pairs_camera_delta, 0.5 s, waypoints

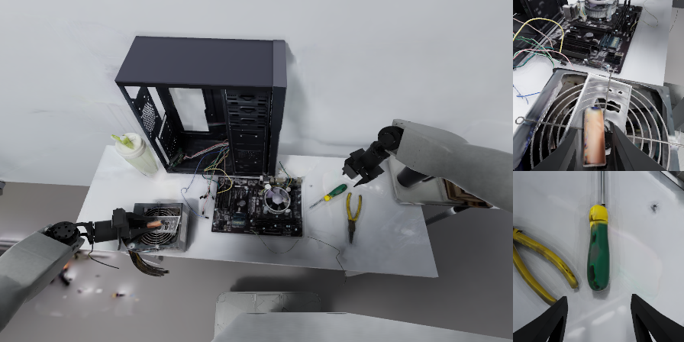R 321 25 860, -29 59 76, -54 -75 37, 52. L -319 162 764, 84 -3 54, 29 86 -41, 28. Base. Head 0 64. Camera 864, 0 -45 -89

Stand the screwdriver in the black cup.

R: position x=-9 y=+22 z=+29 rotation rx=-0.7 ry=+1.1 rz=+1.5 grip=-4 | L: position x=-7 y=-7 z=-20 rotation rx=+0.0 ry=-0.4 rz=+0.5 grip=+1 | base forward=+0 left=+0 turn_left=+0.0
